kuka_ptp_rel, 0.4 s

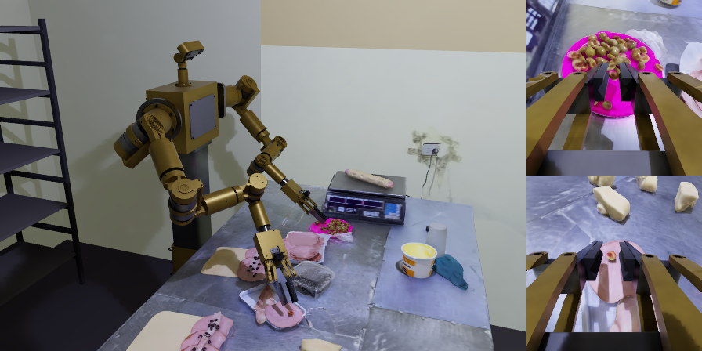R joints -49 44 43 -96 7 100 88, 597 -579 69, 53 -55 -64, -71 -70 1, 23. L joints 42 89 2 -76 4 82 -105, 555 75 40, 79 -10 -60, -4 -99 11, 14. Camera 932 -1743 914, -32 88 -34, 94 34 0

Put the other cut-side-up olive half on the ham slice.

R: GRIP(23.1)
L: PTP_REL {A1 0.33, A2 2.41, A3 0.61, A4 2.16, A5 0.40, A6 1.60, A7 -1.53}
L: GRIP(11.8)
